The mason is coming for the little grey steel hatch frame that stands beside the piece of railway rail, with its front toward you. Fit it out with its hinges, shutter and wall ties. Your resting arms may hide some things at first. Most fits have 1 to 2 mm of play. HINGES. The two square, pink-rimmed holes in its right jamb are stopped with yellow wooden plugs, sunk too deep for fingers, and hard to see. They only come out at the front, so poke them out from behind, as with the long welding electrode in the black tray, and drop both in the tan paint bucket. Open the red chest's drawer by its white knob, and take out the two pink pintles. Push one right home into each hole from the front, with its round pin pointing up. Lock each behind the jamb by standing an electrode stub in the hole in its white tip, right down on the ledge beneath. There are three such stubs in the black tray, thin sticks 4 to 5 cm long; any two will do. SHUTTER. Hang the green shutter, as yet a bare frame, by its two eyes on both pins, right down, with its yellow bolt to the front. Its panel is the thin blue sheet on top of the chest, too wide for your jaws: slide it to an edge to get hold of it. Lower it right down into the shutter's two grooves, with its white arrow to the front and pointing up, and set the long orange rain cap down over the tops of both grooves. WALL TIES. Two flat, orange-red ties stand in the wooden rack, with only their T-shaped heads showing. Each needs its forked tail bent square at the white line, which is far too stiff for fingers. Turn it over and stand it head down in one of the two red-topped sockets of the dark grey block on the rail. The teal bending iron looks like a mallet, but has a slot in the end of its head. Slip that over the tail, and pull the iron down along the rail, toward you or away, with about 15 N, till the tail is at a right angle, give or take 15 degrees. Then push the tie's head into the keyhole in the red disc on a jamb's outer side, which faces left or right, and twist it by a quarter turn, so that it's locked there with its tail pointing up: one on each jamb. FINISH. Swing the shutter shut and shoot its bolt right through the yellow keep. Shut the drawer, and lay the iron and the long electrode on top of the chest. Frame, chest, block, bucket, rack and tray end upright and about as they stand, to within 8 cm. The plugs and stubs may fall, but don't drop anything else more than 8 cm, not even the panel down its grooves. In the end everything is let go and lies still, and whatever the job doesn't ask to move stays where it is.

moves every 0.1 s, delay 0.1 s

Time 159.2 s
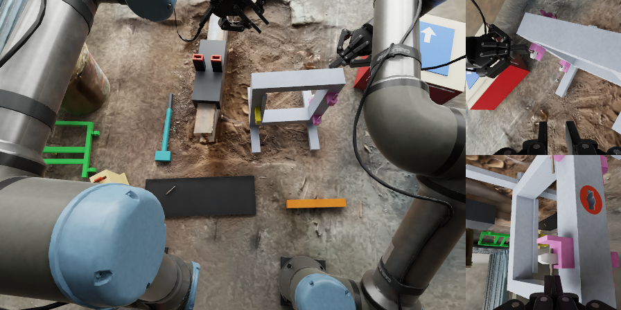C574 R562648353422539450554499416002 L513621367564576498432556452020

hold
hold
R500500500500500500514 L489504497499498501515
R501500500500500500511 L479508495498496503515
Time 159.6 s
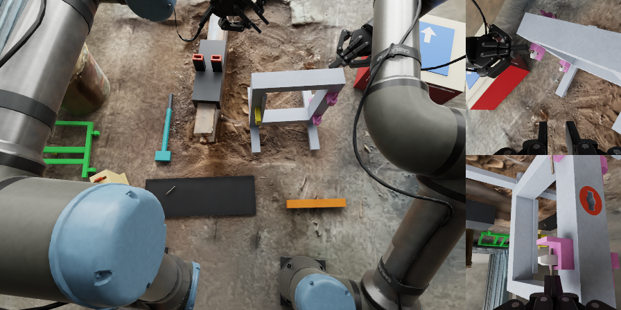C574 R562648353422539450554499416002 L513621367564576498432555451021

R506491504500500500511 L458518489497493507514
R511481507 L446523486496492509500
R523478515500505492540 L433528482496490510500
R530482520498510485540 L431528482496490510500
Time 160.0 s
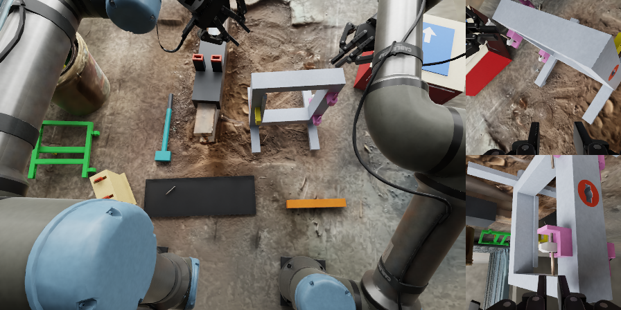C574 R565644355423540451553499415014 L497627363558581500433548444035

R546495531497519474540 L429529481496489511500
R555504537497524469533 L429528481496489511500
R564515541495529466521 L429528480496488511500
R564515541495531467508 L429528480496488510500
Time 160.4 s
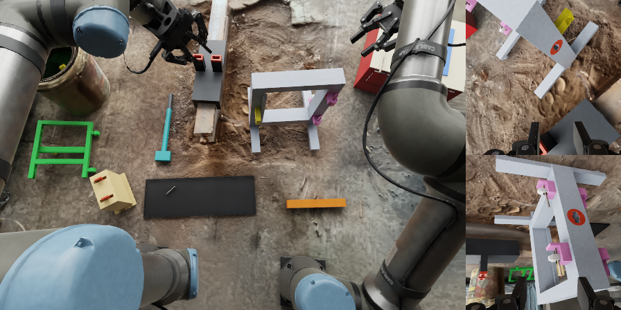C574 R581642366429562467529483406056 L472637356546589503436536432035

R564516542495534470500 L429527480496488510500
R563517542496536472500 L429528480497488510500
R563515541497539475500 L429527479497487510500
R562514540498540477500 L429527479497487510500
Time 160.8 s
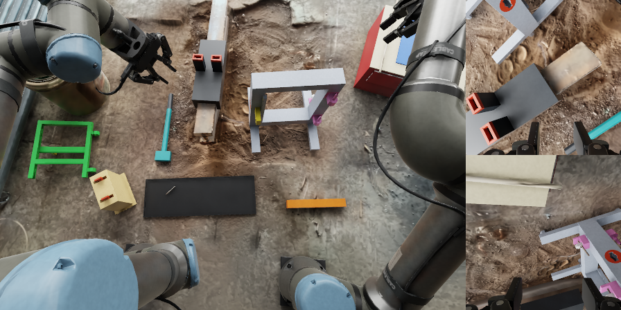C574 R604648382449585489479475405060 L446647348534594505443525422035

R561512539500542481500 L429526479497487510500
R561511539501542483500 L429527479497487510500
R560513538503543486500 L430527478497486510500
R559512538505544487500 L429526477497486509500
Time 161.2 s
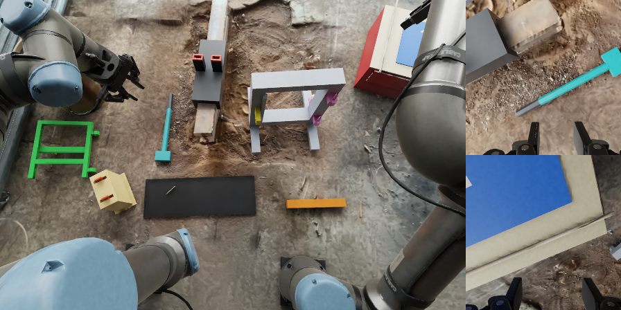C574 R626652396472595511429487430060 L420657340521598506455515412035

R557511536508544490500 L430526477497487509500
R556512535510544492500 L429525476497487509500
R554513533512544496500 L430526476497486510500
R552515532513544498500 L429526475497486509500
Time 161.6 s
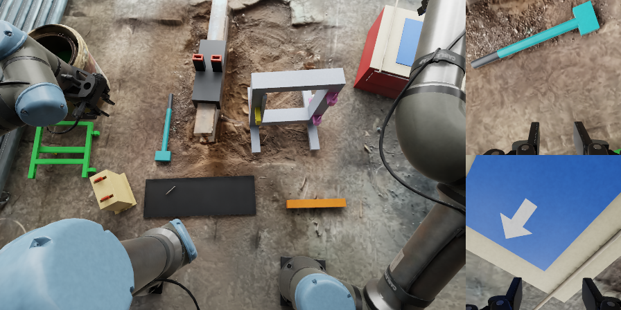C574 R647656410496595531402503479060 L394665332508600505469507405035

R543519525513540501500 L430526475498486509500
R534523520512535502500 L430525475498486509500
R520526511508523502500 L430525474498486509500
R511530506504513502500 L430525474498486509500
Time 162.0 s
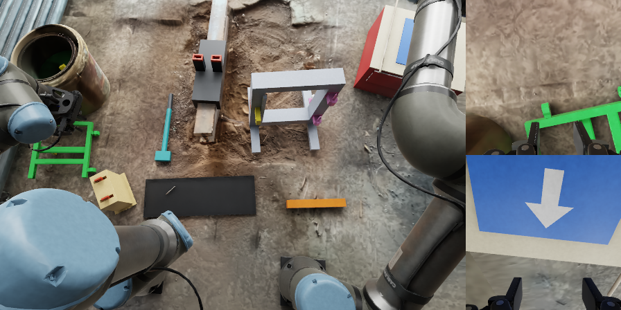C574 R662662419514589544404502527060 L368674323495600503486502401035

R503529502501504501500 L433524474498487508500
R500527501 L437523476499488508500
R500517500 L452517481499491506500
R500509499 L466513486499493504500
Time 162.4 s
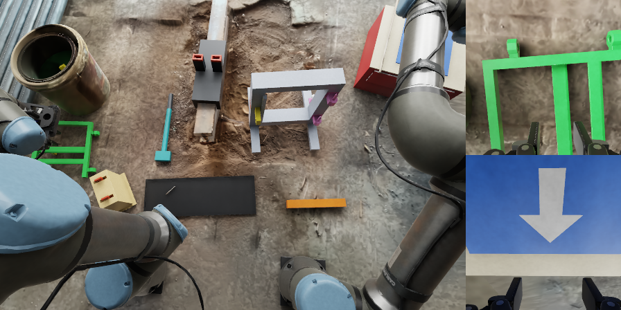C574 R663670420516588545406500534060 L344682314485599500502500400035

R500503500 L485507493499497502500
R500503500 L494504497
R500502500
R500502500
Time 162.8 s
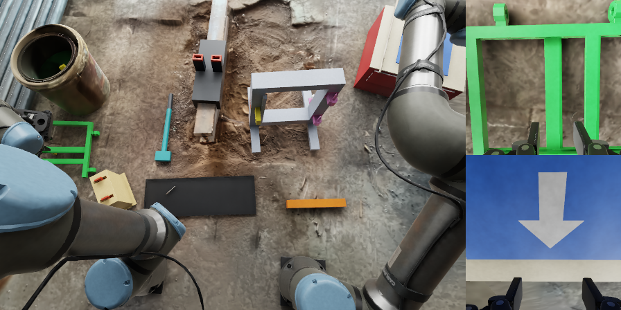C574 R663671420516588545406500534060 L338684311482598499507500400035

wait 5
R500501500
R501502500
R501503500
R501503499
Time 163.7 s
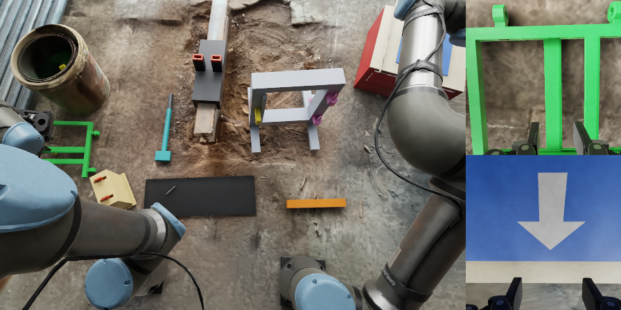C574 R663672420516588544406500534060 L338684311482598498506500400035

R501502499
R501503499
R501502500
R500503499
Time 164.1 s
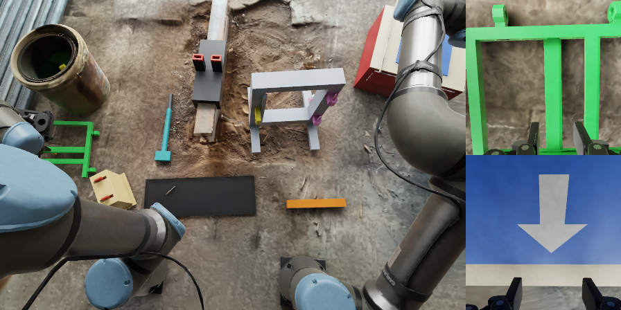C574 R663673420516588544406500534060 L338684311482598498506500400035

R500503499
R500502499
R501499500
R500500500
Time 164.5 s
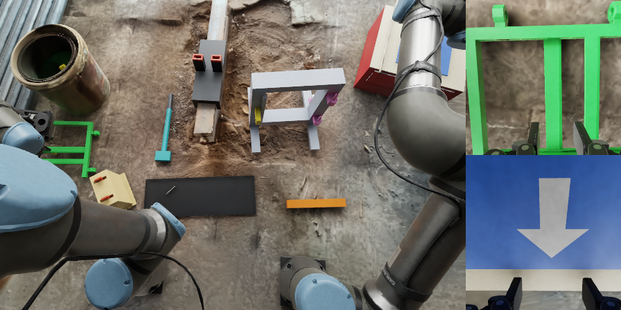C574 R663674420516588544406500534060 L338684311482598498506500400035

hold
R500501500
hold
hold
R500502500
R500502500
R500502500
hold
R500502500
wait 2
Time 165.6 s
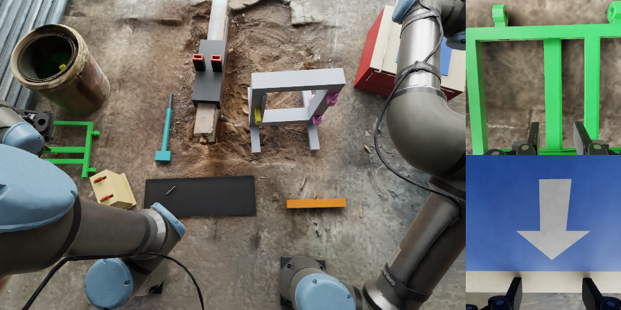C574 R663675420516588544406500534060 L338684311482598498506500400035

R500501500
R500502500
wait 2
R500502499
R500500500
hold
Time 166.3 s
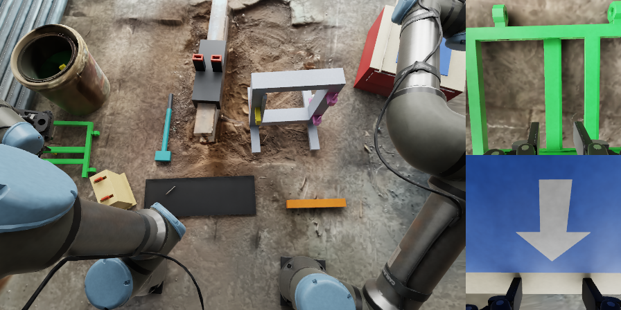C574 R664675420516588545406500534060 L338684311482598498506500400035

R500499500
R500498500
hold
hold
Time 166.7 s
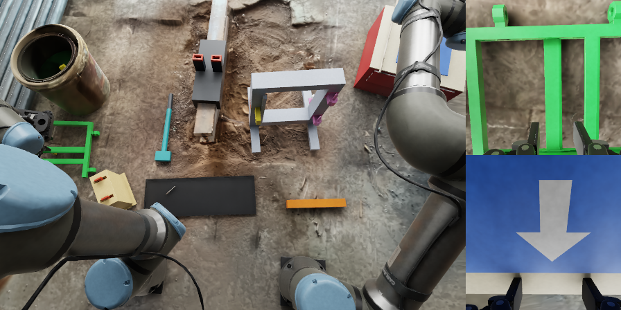C574 R663675420516588544406500534060 L338684311482598498506500400035

hold
R501498500
R501498499501500499500
R501498500
hold
R500498501
hold
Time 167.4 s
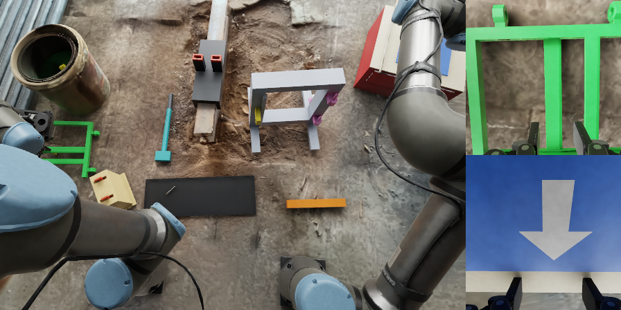C574 R664675420517588545406500534060 L338684311482598498506500400035

hold
hold
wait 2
R499501498 L500511500
R499502497 L500522500
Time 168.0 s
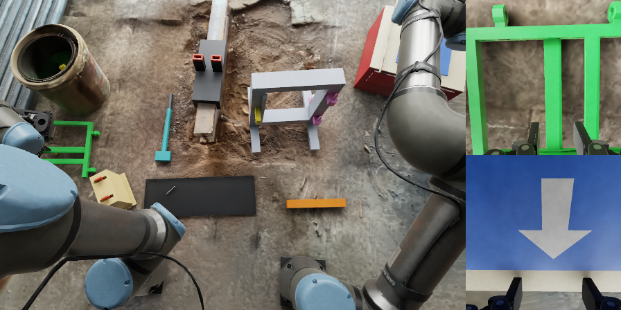C574 R664675420517588545406500534060 L338684311482598498506500400035

R498501493 L499532499
R497499490 L499533499
R495499486 L498529499
R495499486 L497524499
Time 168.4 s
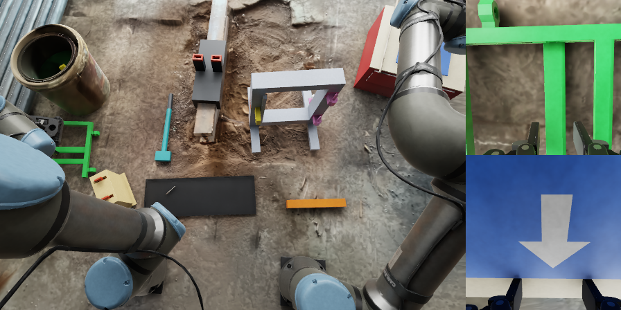C574 R663675417517588545406501534060 L338695311482598498506500400035

R495500485 L496514499
R495499485 L498509499
R495499485 L499503500
R495500485
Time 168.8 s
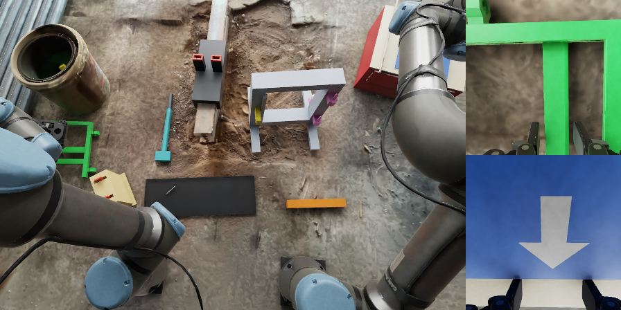C574 R661675412517588545406501534060 L337700311482598498506499400035

R495499485 L499500500500500499464
R495499484 L499499500500500499464
R495500484 L499499500500500499466
R496500485 L499499500500499500477
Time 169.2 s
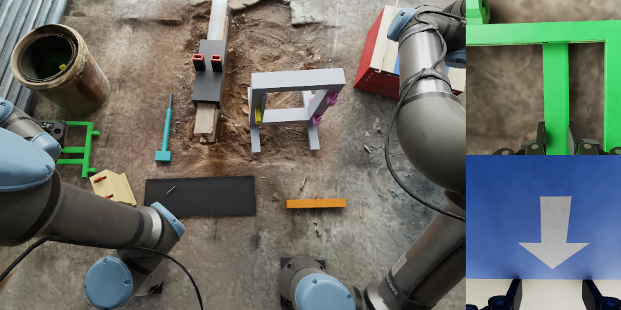C574 R659675407517588545406501534060 L337700311483598498506499400023

R496499486 L499499500500499500477
R496499486 L500499500500500500477
R496500487
R497500488
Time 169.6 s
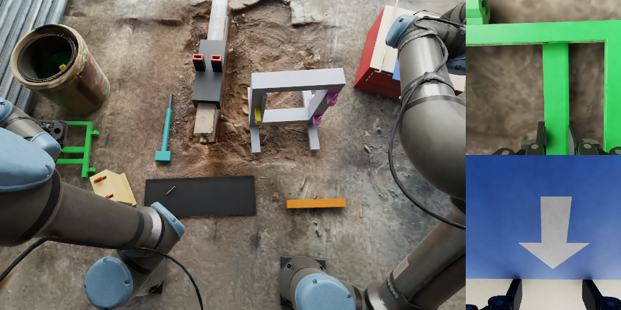C574 R657675402517588545406501534060 L337700311483598498507499400023

R499499493
R500499496
hold
hold
